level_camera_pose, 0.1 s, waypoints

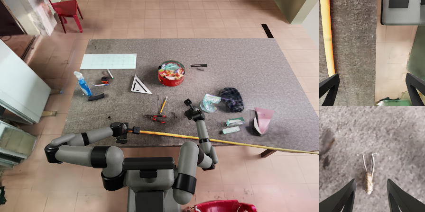R 226 1218 708, -33 82 46, 81 0 59, 41. L -222 1117 468, -1 100 -2, 2 -2 -100, 89. Camera 1256, 1 84 53, 100 -1 0
R557805427467582546581500559041 L444779367499600498502498400089

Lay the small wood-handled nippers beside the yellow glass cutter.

R556810427467582547582501557042 L444779367499600498503498400089
